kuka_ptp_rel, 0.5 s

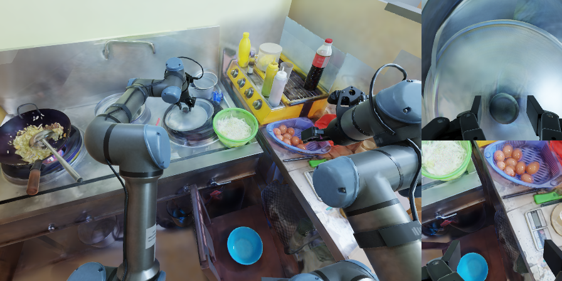R joints -72 -54 -111 -76 83 16, 376 -358 373, 49 2 -87, 0 -100 -3, 88. L joints -92 -134 -58 -64 88 7, 835 139 107, 24 -4 -97, -17 -99 0, 50. Camera -72 -43 859, 67 3 -74, 5 -100 0

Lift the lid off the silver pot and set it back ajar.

L: PTP_REL {A1 -0.01, A2 0.01, A3 -0.06, A4 0.00, A5 0.00, A6 -0.01}
L: GRIP(10.2)
